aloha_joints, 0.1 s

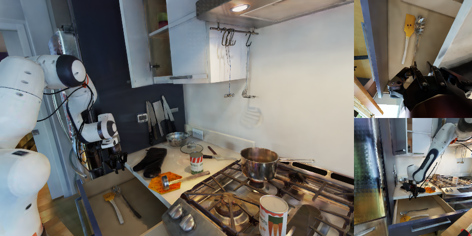R joints 30 30 4 -118 -16 145 139, 480 303 33, 0 -13 -99, 100 -5 1, 38. Camera -8 -572 552, 75 62 -24, 62 -78 -8
[0.524, 0.516, 0.064, -2.068, -0.283, 2.522, 2.434, 0.43]

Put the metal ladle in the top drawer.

[0.468, 0.338, 0.068, -2.159, -0.302, 2.456, 2.234, 0.44]
